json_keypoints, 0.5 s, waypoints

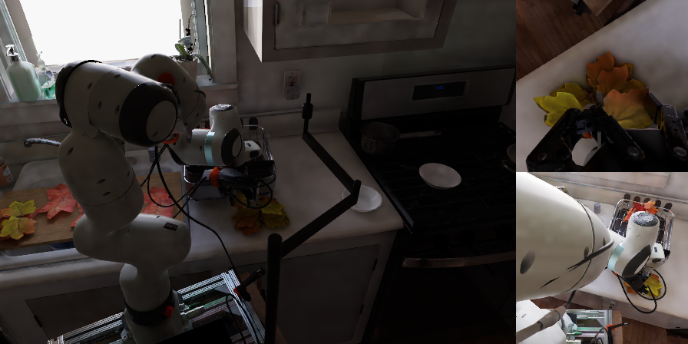R 207 -347 96, -10 -9 -99, 69 71 -14, 56. Camera -635 10 936, 71 -35 -61, -44 -90 1
{"arm": {"points": [219.1, -335.5, 214.9, 180.5, -373.5, 101.4, 233.0, -320.1, 90.8]}}

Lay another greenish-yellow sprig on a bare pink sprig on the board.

{"arm": {"points": [240.2, -229.9, 334.4, 218.2, -267.8, 218.2, 238.3, -206.8, 212.4]}}
